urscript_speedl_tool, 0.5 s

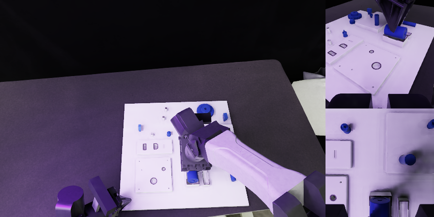R 85 757 301, -2 95 31, 100 1 4, 28. L -107 798 219, 75 39 54, 58 0 -81, 0. Camera 814, 0 82 57, 100 0 0

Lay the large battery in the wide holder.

speedl(in_tool([-0.012, -0.002, 0.014, 0.00, 0.12, 0.00]), a=5) # right
rq_move(255) # right
speedl(in_tool([0.001, -0.002, -0.001, 0.00, 0.00, 0.00]), a=5) # left
rq_move(255) # left
